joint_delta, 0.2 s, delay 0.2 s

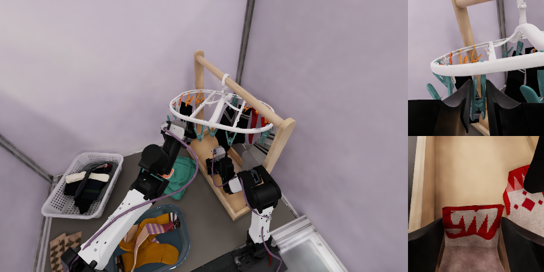R joints -2 106 39 50 -2 -1, 465 -315 53, 95 1 -32, 1 -100 0, 71. L joints -52 115 117 17 -9 16, 410 -156 468, 70 -64 32, -61 -77 -20, 17. Camera -59 -41 916, 63 -26 -73, -38 -92 0

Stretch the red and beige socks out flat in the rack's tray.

R494505507513485491495 L500500500500500500494
